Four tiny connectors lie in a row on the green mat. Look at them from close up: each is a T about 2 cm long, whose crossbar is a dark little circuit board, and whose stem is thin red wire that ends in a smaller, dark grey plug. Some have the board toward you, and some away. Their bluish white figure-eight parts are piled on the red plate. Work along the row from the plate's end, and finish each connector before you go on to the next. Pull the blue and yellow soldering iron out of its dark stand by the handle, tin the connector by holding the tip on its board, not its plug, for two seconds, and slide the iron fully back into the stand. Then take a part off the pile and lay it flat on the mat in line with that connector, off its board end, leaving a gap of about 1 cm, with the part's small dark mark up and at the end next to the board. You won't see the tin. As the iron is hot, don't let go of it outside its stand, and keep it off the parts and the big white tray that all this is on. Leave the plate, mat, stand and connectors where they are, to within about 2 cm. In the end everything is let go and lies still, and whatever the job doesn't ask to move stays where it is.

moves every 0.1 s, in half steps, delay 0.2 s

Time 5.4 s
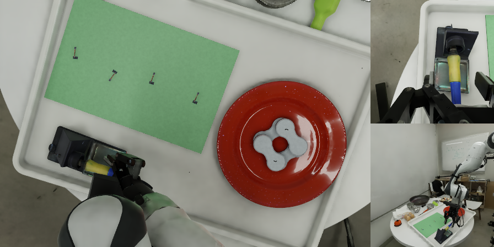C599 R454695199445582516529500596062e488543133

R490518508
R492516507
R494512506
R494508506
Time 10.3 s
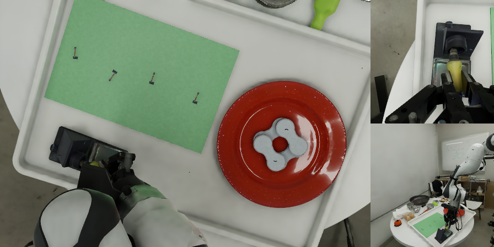C599 R453699200452586514528500596018e484545135

R499500504
hold
hold
hold
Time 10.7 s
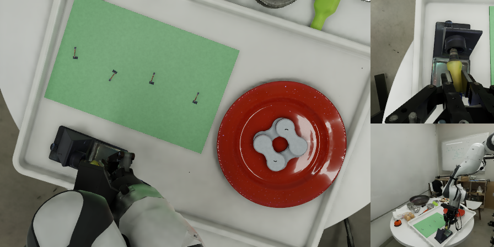C599 R454698201453587514529500596018e483545135

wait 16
R500502500
hold
R502500499
R504500499
R506500498
R506500498
R508500497
R508500497
R509500495
R512500493500502500490
R516498492
R524496489499504498490
R529496485
R532494482
R534492477499504496490
R539488473499504496490
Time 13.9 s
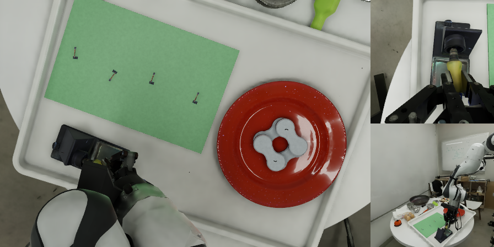C599 R455699201454587515530500595018e484545135

R542484468499506496490
R553480464498506494490
R560474459498508494490
R564470458498508494490
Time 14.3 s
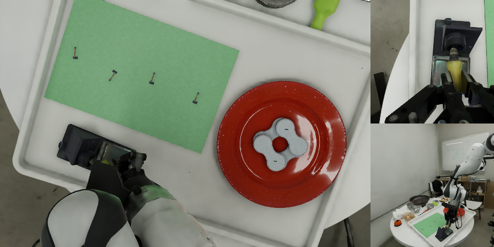C599 R459699201455588515532500595018e485544135

R565468455498510494490
R560462449498508494490
R554456442498506494490
R528438413498494488490
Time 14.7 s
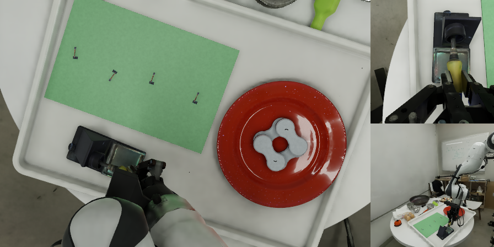C599 R468698198458589516536501593018e487542133

R504424388496484484490
R525422415494480477490
R555424451491482469490
R587442507491490469490
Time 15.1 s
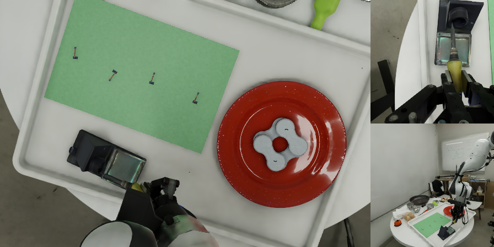C599 R473694190462591513534501594018e487537128

R607458549492496473490
R613476572494500477490
R614490587493502479490
R612500598491502480490
